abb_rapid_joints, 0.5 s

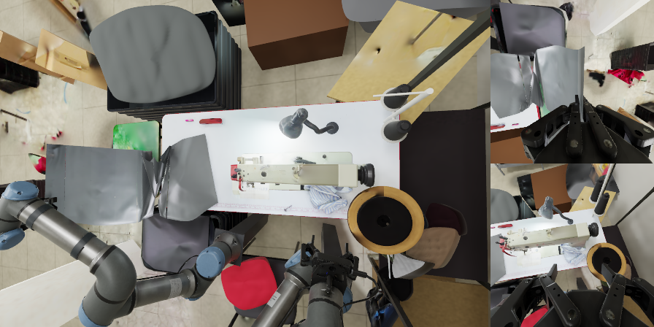R joints 60 -144 114 -85 -76 -27, 266 -191 415, 47 -1 -88, -2 -100 0, 87. L joints 151 -68 52 -82 -83 -127, 181 930 421, -3 19 -98, -14 97 19, 5. Camera 484 -134 1175, -3 29 -96, 14 -95 -29
T_ROB_R: MoveAbsJ [59.7,-144.0,114.3,-85.2,-76.0,-27.2], vmax, fine, tool0;
T_ROB_R: g_MoveTo 87.5;
T_ROB_L: MoveAbsJ [151.2,-68.4,52.2,-82.4,-82.9,-127.2], vmax, fine, tool0;
T_ROB_L: g_MoveTo 4.7;

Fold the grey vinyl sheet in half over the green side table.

T_ROB_L: MoveAbsJ [150.3,-68.6,49.1,-81.8,-80.9,-127.7], vmax, fine, tool0;
T_ROB_L: g_MoveTo 0.3;
